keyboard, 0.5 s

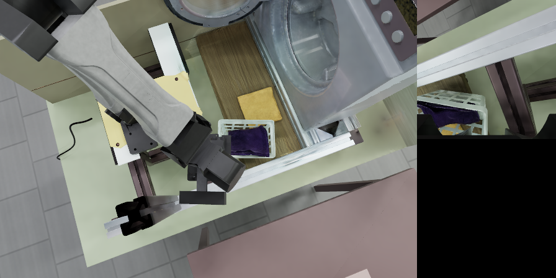R 18 640 121, 25 97 -1, -97 25 2, 46. Camera 718, 0 98 20, 100 0 0

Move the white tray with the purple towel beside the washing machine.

> d4 f13
